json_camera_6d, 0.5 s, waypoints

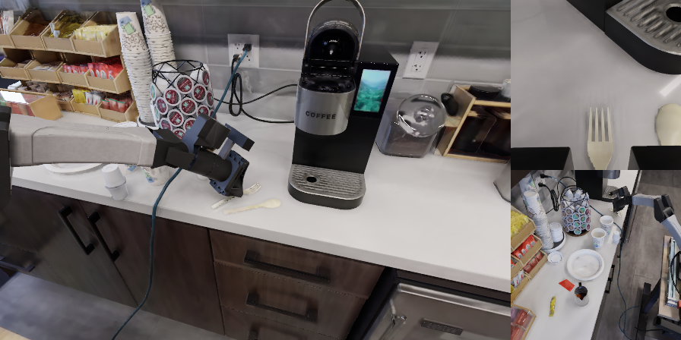R -47 63 663, 60 28 75, 60 47 -65, 8. Camera 453, 0 -81 -59
{"arm": {"position": [-0.047, 0.063, 0.663], "rotation": [0.537, -0.836, -0.113, 0.597, 0.471, -0.649], "gripper": 0.008}}

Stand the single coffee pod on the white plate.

{"arm": {"position": [-0.047, 0.055, 0.660], "rotation": [0.533, -0.839, -0.112, 0.597, 0.467, -0.652], "gripper": 0.028}}
